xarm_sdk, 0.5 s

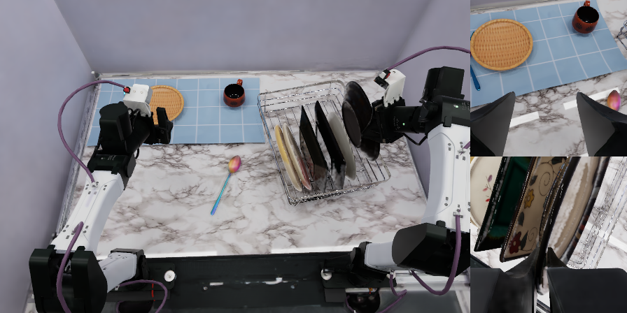R 297 -297 284, 56 46 -68, 54 -83 -12, 8. L 372 246 228, 90 -26 -35, -24 -97 10, 73. Camera -166 43 953, 50 -1 -86, -1 -100 1
right.set_servo_cartesian([296.8, -297.1, 283.5, -169.9, -45.9, 25.7])
right.set_gripper_position(74)
left.set_servo_cartesian([371.8, 245.7, 227.8, 164.5, -68.9, 0.4])
left.set_gripper_position(721)

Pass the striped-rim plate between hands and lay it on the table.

right.set_servo_cartesian([314.4, -240.7, 356.0, -214.6, -50.4, 74.3])
right.set_gripper_position(0)
left.set_servo_cartesian([336.3, 215.4, 267.2, 137.2, -45.0, 22.7])
left.set_gripper_position(561)
